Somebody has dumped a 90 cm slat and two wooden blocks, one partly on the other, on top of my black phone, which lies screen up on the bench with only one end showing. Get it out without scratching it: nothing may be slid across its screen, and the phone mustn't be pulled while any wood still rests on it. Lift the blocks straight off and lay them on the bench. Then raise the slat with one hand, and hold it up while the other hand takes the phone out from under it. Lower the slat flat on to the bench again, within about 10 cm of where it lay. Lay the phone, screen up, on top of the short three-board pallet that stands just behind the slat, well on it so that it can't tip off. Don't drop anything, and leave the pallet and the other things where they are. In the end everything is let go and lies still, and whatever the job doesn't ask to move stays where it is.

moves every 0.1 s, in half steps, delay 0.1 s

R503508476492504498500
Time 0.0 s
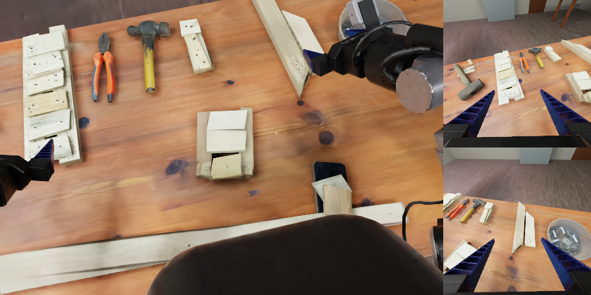C571 R554671370459559569587504548104e599647263 L412666314506555583600498494104e422656201

R506518452485508495500
R508528423475512493500
R509534405469516491500
R510536395468516489493
R510538388465518490493
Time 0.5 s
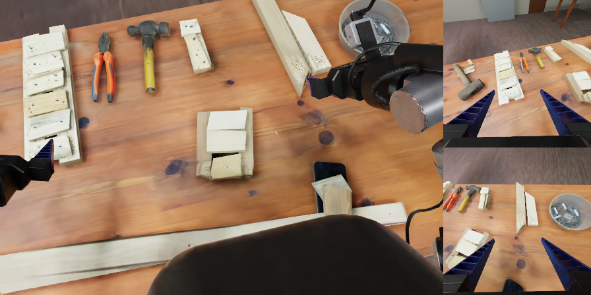C571 R557679349472577557594509534101e601648259 L412666314506555583600498494104e422656201

R509540384464518489493
R509540384464518489500
R511540384465518490495e526486489
R511540384465518490500e532482491
R515542384462518487495
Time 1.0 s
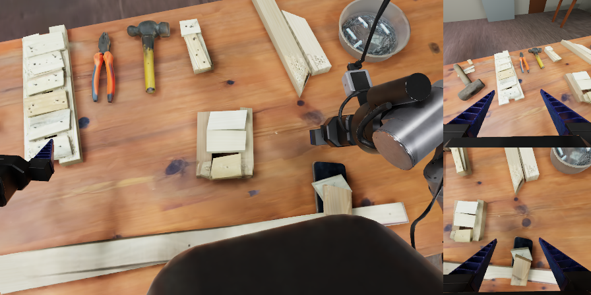C571 R561690318489594532599508513092e604647256 L412666314506555583600498494104e422656201

R509540384461518491500
R512534401469514491500
R512530416474512490500e533468501
R506522437481508494500e524474505
R506514458487506496500
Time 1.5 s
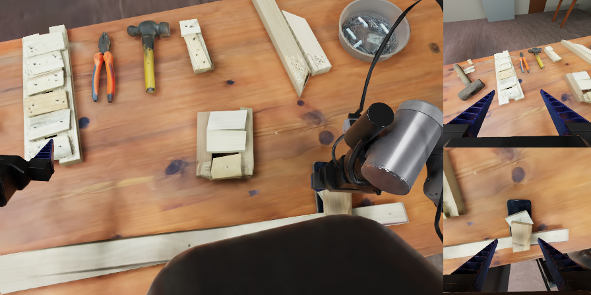C571 R562697296498600508600502498089e611641256 L412666314506555583600498494104e422656201

R504512466488504497500
R502510471490504497500e517478507
R501506484e518476509
R504502499
hold
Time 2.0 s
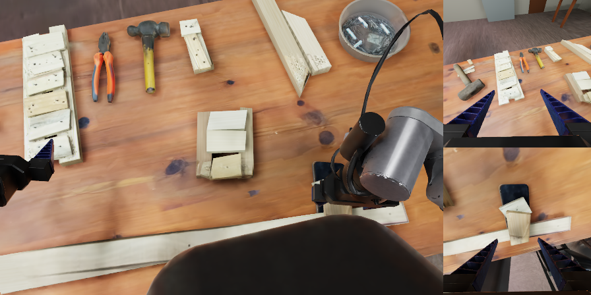C571 R563700289500600500600500494089e614638257 L412666314506555583600498494104e422656201

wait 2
R505514504500496500500
R511526505
R510536501500498500500e516478503
R504542499e516476509
R505536497
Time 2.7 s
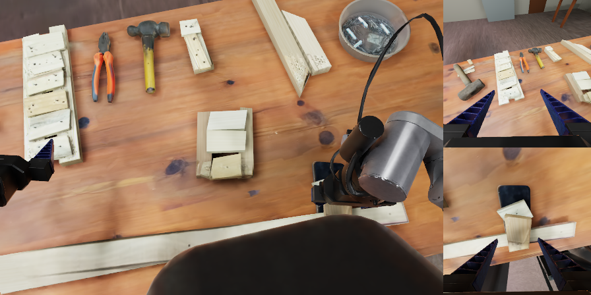C571 R564705290499600501600501496089e616636256 L412666314506555583600498494104e422656201

R501528498
R501520498
R501516498e505486512
R501508498e506482514
hold
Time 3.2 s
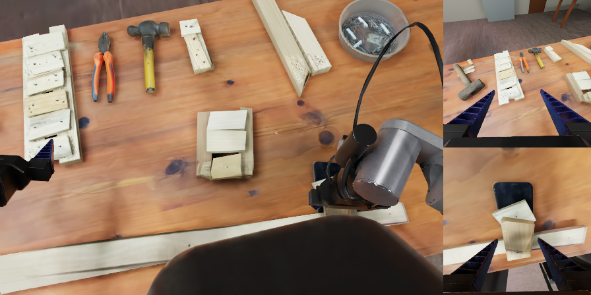C571 R565711290500600501600500496089e617634257 L412666314506555583600498494104e422656201

hold
hold
hold
R500500500500500500460
R500500500500500500460
R500500500500500500460
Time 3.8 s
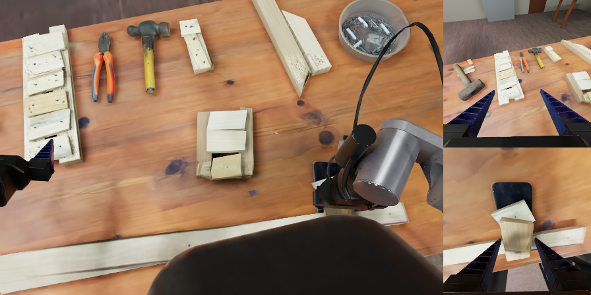C571 R565711290500600500600500496067e617633258 L412666314506555583600498494104e422656201

R500500500500500500460
R500500500500500500460
R500500500500500500460
R500478500
R500458500
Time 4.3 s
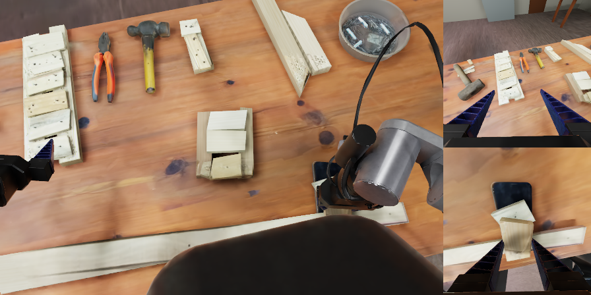C571 R565710289500600500600500496058e618631259 L412666314506555583600498494104e422656201

R523450528
R549452548e528436519
R577474573e527436516
R592496585
R596510584
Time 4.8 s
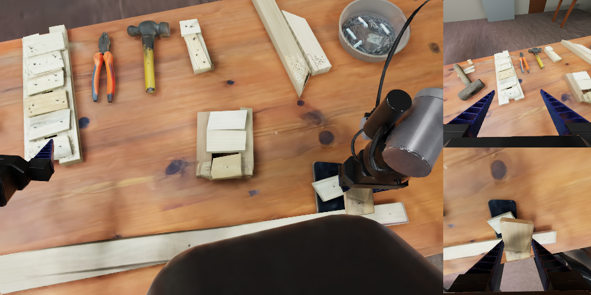C571 R578702302499600500600501498058e622622262 L412666314506555583600498494104e422656201

R596514584
R564538558
R536558533
R510556507
R506540502
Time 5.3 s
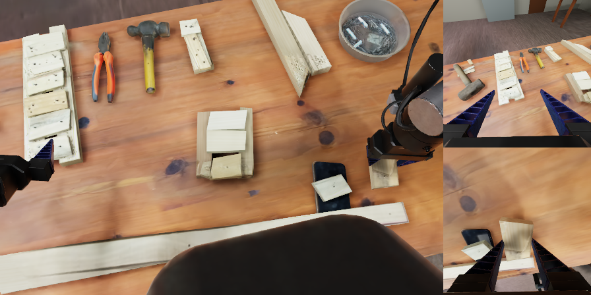C571 R592712315500600500600500496058e620623263 L412666314506555583600498494104e422656201

R500528500
R502522499
R502512501
R500504500
hold
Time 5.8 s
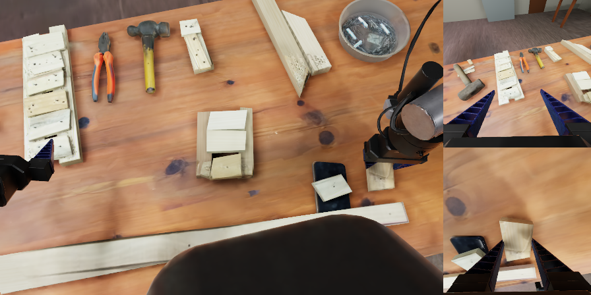C571 R592716315500600500600500496058e619626263 L412666314506555583600498494104e422656201

hold
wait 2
R500502500500500500528
R500500500500500500528
R500500500500500500523
R500500500500500500505
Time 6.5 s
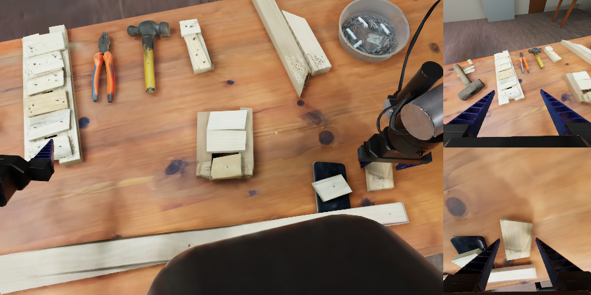C571 R592716315500600500600500496084e619625264 L412666314506555583600498494104e422656201

hold
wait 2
R500480500
R500460500
R479442494500488500500
R456434481500476500500
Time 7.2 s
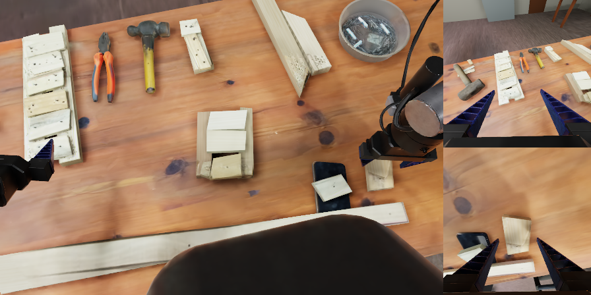C571 R592711314500600500600500498084e620624264 L412666314506555583600498494104e422656201

R419458470502460501500
R397488459502446501500
R402504457498450501505
R424502467500462500505
R448500478500474500500
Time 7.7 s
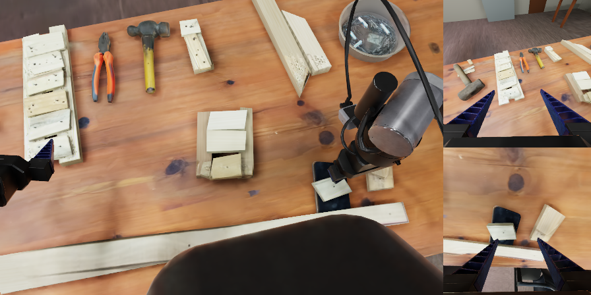C571 R570704305500600501593499537089e617625268 L412666314506555583600498494104e422656201

R461500482499480502500
R476500491500486500500
R480500490500490500500e495488515
R490500497e500486513
hold
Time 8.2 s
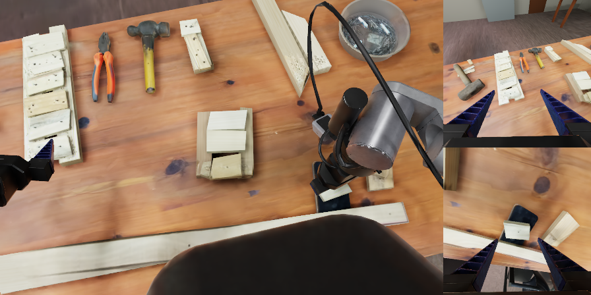C571 R563704303500600501588500548089e614626271 L412666314506555583600498494104e422656201

hold
hold
R501518496
R502536494
R502542492
R504538495
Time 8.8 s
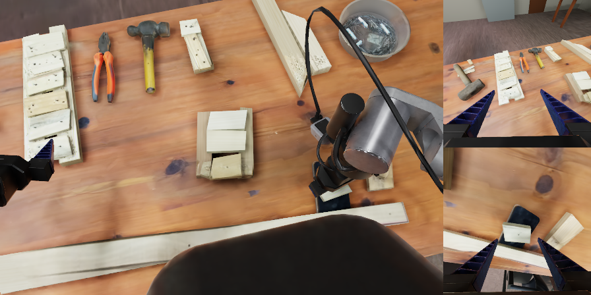C571 R563709302500600501588500548089e614627270 L412666314506555583600498494104e422656201

R502530499
R501522498
R501510498
R501504498
hold
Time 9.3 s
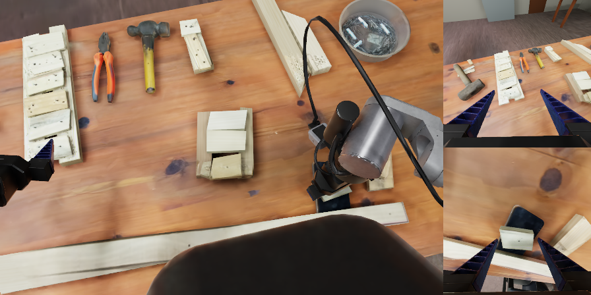C571 R564714302500600500588500548089e613629269 L412666314506555583600498494104e422656201

hold
R500500500500500500460
R500500500500500500460
R500500500500500500460
R500500500500500500460
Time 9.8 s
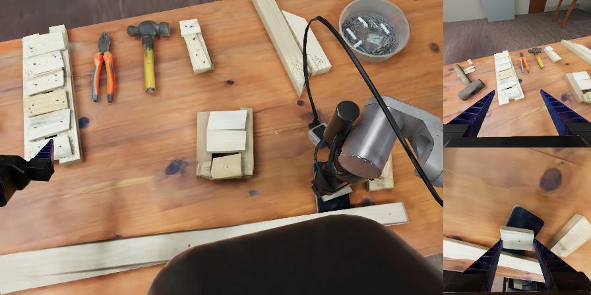C571 R564714302500600500588500548066e613629269 L412666314506555583600498494104e422656201

R500500500500500500460
R500500500500500500460
R500478500
R500456500
R466444503
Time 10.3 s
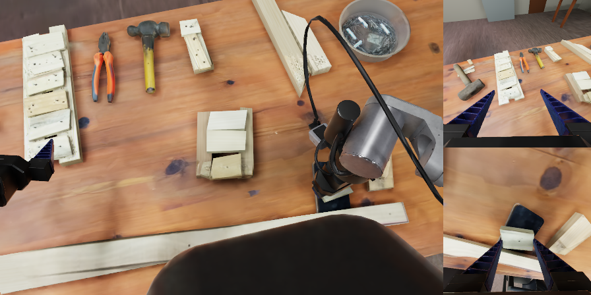C571 R564712301500600500588500548066e612629271 L412666314506555583600498494104e422656201

R431444501
R389472501
R375498499e407526562
R399528495e421518548
R434548499
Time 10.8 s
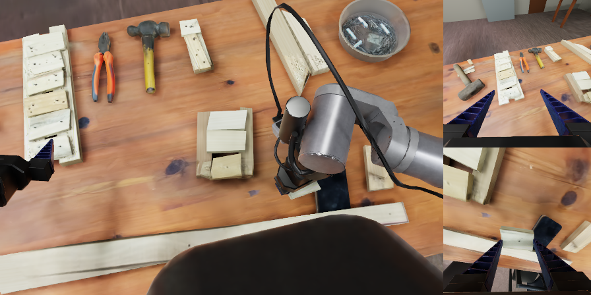C571 R541705301499600500588501548066e599632280 L412666314506555583600498494104e422656201

R473552498
R492542500
R504530501e497498503
R499522496e498494506
R504510501
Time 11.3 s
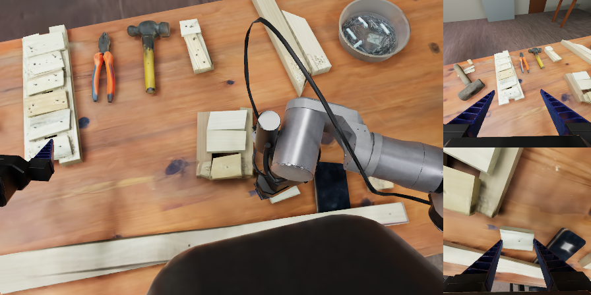C571 R535716301499600500588500548066e592636282 L412666314506555583600498494104e422656201

R504502501
hold
hold
hold
R502500501500502500525
R500500500500500500525
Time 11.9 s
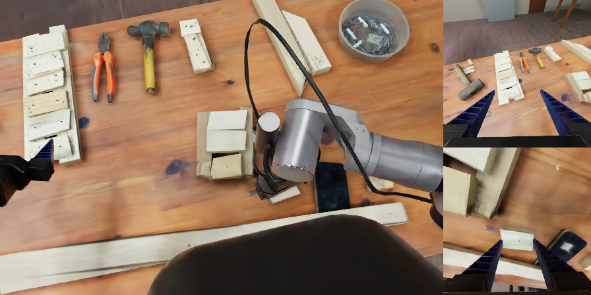C571 R535716301500600500588500548069e592635282 L412666314506555583600498494104e422656201

R500500500500500500521
hold
hold
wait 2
R500480500 L524510490497510503500
R500462500 L546522478494520505500
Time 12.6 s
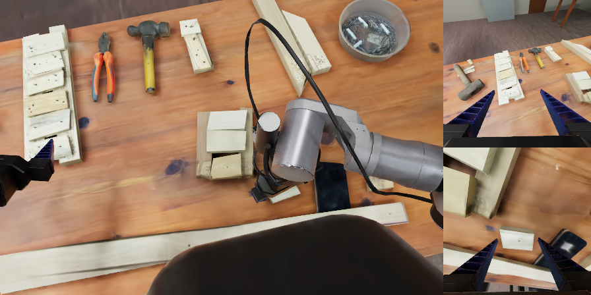C571 R536716301500600500588500548090e593634282 L413666313507556583600499493104e422656201

R517442505506510502500 L573536465491532508500
R538432505508520502500 L588544457488540511500
R574464505513534504505e584456470 L602548451486546511495
R596498505519546506505e600458442 L604550449486546513495
R592512498516540503505 L605550447488546513495
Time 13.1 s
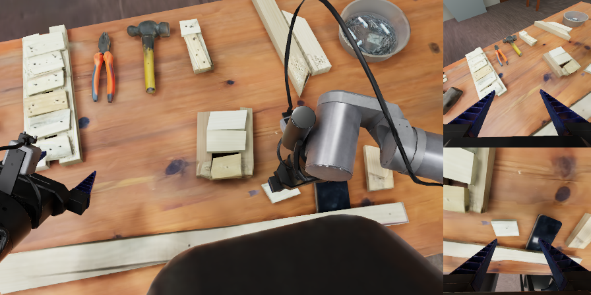C571 R547705303498600509596499528093e605627279 L434676304528564572592505460101e421654195

R566508496512530503500 L607550448488548511500
R546504499510522503500 L608550446486548511500
R537504501508516502500 L609548449486548513500
R521502498504510501500 L606548450488548513495
R518500501504508501500 L606548450488548513495
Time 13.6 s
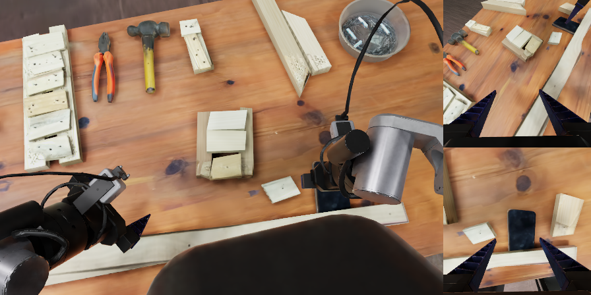C571 R562707302499598518600500504096e619621268 L462689290546575547565507425097e421654198

R508500502 L607548448488548513495
L609546449488550511500
L596542455489544509500
L582538462489536509500
L558528471491526508500
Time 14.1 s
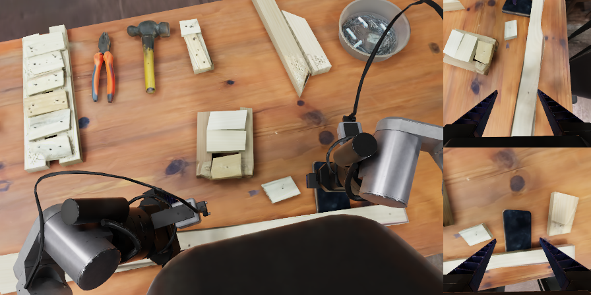C571 R564707302499598519600500502096e620620267 L488701277551584518529503404091e424657210

L544518479494520505500
L529514486497516503500
L527512487497514503500
L514508494499506502500e495496517
L507502498e491494508
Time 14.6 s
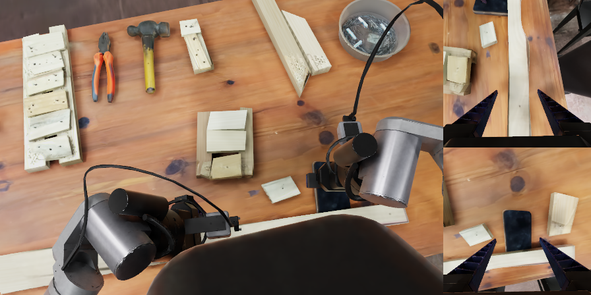C571 R564707303499598519600500502096e620620267 L498706273550586507513500401091e428658217

hold
hold
hold
L500518500
L501536498
L497544495
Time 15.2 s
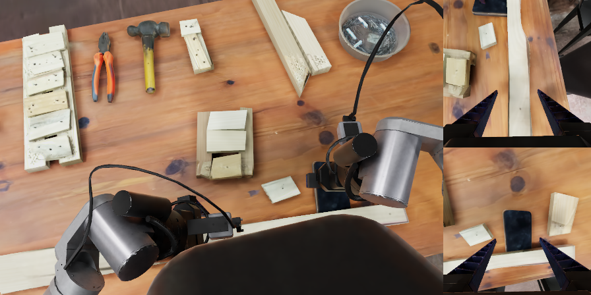C571 R564707303499598519600500502096e620620267 L498708273550586507513501401091e427658217

L499540496
L499530498
L501522496
L502512499
L503504497
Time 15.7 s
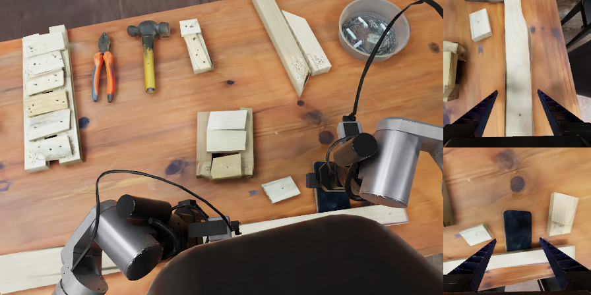C571 R564707302499598519600500502096e620620267 L497715273549587507513500401091e428659215

hold
hold
L501500498500500500460
L501500498500500500460
L502500501500500500460
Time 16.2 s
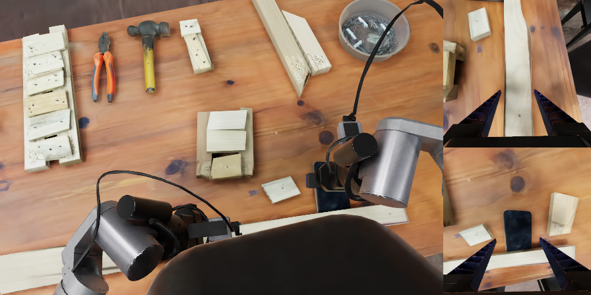C571 R564707303499598519600500502096e620620267 L497716272549587507513500401071e428659215

L500500500500500500460
L500500500500500500460
L500500500500500500460
R500518500 L500488500499500498490
R501536498 L500476500500500494490
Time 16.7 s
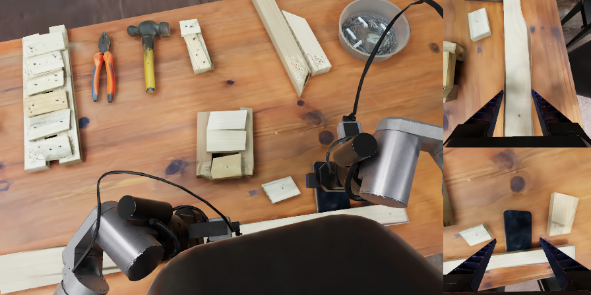C571 R563708303499598520600501502096e620621266 L498715272550587506513499401065e428659214

R502542492 L499472504502500494490
R504540495 L497476503504500495490
R503530497 L497480503
R503522497 L497484503501500496490
R502512499 L499490502
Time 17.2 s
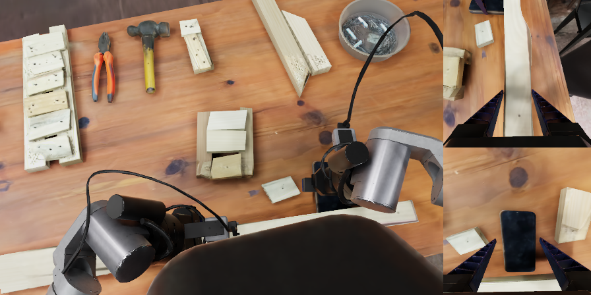C571 R563716303499598520600501502096e618625265 L498710272554584507513500401065e427658214

R503504497 L497496503e490494505
L497498503e490494505
L499498504
hold
hold
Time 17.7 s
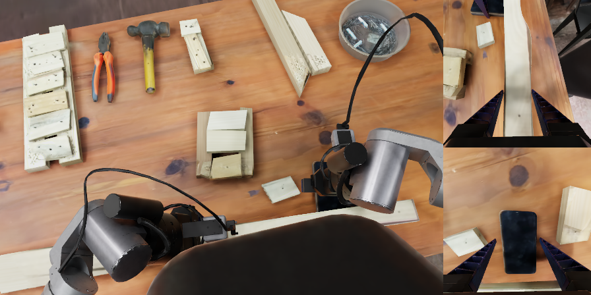C571 R563717302499598520600501502096e618625265 L498709272554584507513500401065e425657214

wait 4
R500500500498500499460
R500500500498500499460
R499500502500500500460
R498500501500500500460
R500500500500500500460
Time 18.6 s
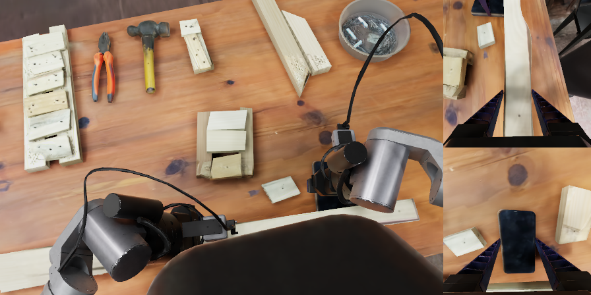C571 R564717302500598519600500502076e618625265 L498709272554584507513500401065e425657215

R500500500500500500460
R500488513
R499476525
R499480554
R499490573
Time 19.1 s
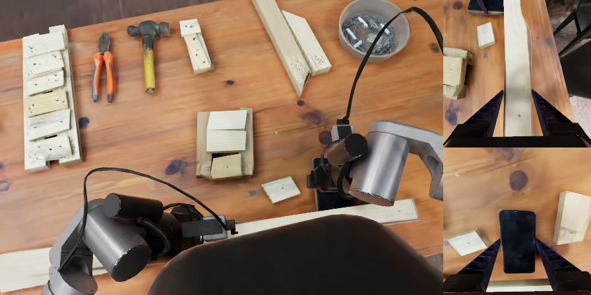C571 R563714307499598518600500502076e616625268 L498709272554584507513500401065e425657215

R495492580
R492490583
R460464565
R430436548
R395434532
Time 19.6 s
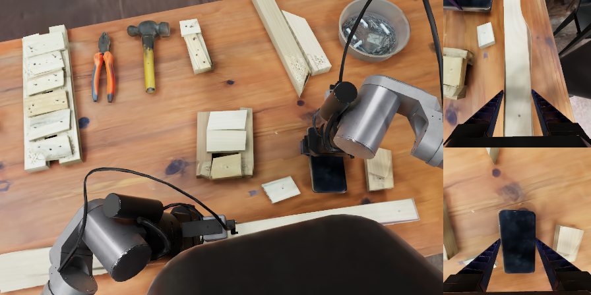C571 R556708323500598518600500502076e606626278 L498709272554584507513500401065e425657215

R385446523
R376468518502502501490e400522550 L500508500499500502490e494496507
R375484520 L500516500499500504490e496496507
R375492515500504500490 L498522499498500506490
R376492518 L500524500500500506490
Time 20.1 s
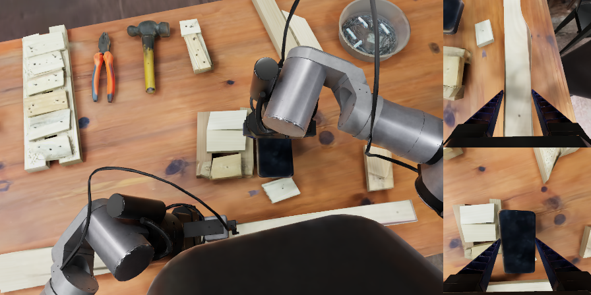C571 R527700327500598519600500500076e584630289 L498711272553585507513500401065e425657216

R397496516500504500490 L502520499501500504490
R419500514 L502516499499500504490
R453514511e450488508 L502514501
R471524506e472492504 L502512499
R494524505 L502510501499500502490
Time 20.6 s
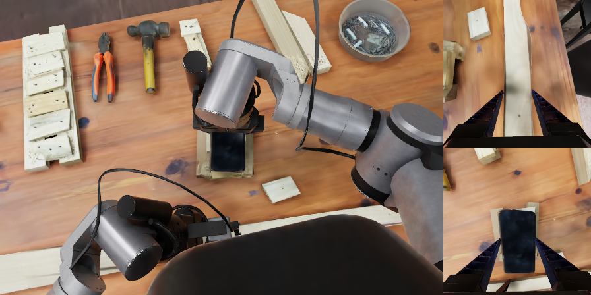C571 R505702330500598519600500498076e563629294 L497716272549587506513500401065e426657216

R496518501 L502508499
R499508502 L502504499
hold
hold
hold
